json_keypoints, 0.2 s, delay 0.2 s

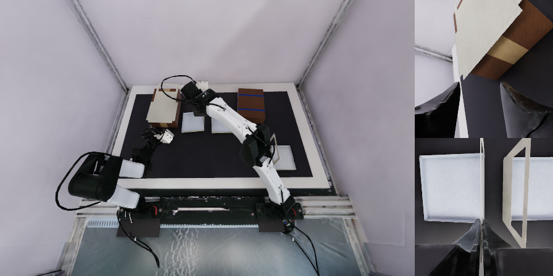R 443 35 158, 66 -1 -75, 1 -100 2, 1. L 372 280 108, 98 -16 -16, -22 -55 -80, 44. Camera -101 -15 855, 49 3 -87, 1 -100 -3
{"right": {"points": [364.4, 36.0, 248.7, 443.2, 45.2, 158.1, 443.4, 24.0, 158.6]}, "left": {"points": [255.1, 298.3, 126.5, 365.2, 261.8, 82.0, 379.1, 297.4, 133.7]}}

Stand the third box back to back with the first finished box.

{"right": {"points": [367.1, 26.8, 234.2, 446.3, 35.0, 143.9, 446.6, 15.1, 144.5]}, "left": {"points": [259.9, 298.8, 127.2, 371.6, 270.9, 80.7, 383.6, 297.8, 137.4]}}
